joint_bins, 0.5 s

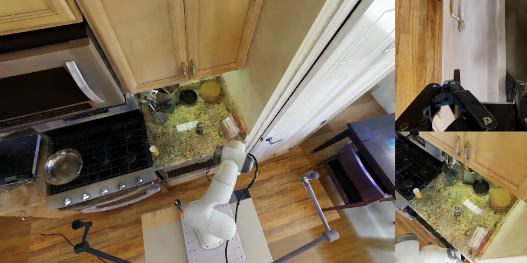R joints -37 72 -3 -105 85 143 -39, 385 -234 -229, 35 43 -83, 92 3 40, 59. Camera 4 59 1400, 42 -11 -90, -25 -97 0

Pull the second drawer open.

150 122 111 111 106 138 168 173
